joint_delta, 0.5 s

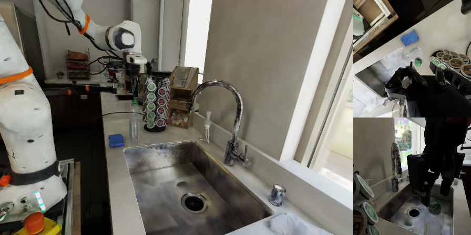R joints 14 -17 22 -135 5 120 66, 378 274 249, 3 0 -100, 56 83 2, 62. Camera 155 -610 452, 46 83 -32, 89 -46 7

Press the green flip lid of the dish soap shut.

R499501497529505455496501
